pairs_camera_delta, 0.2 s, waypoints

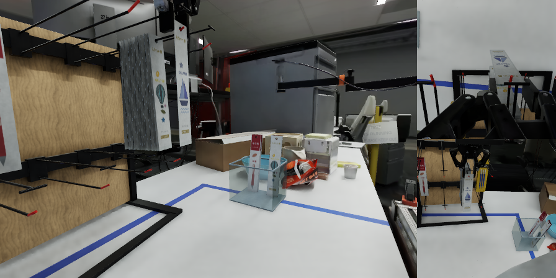R -51 -169 318, 3 99 13, -46 13 -88, 33. Camera 267, -2 -99 -13

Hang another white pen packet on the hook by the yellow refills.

position x=-26 y=+6 z=+14 rotation rx=-0.1 ry=+0.0 rz=+0.2 grip=-32
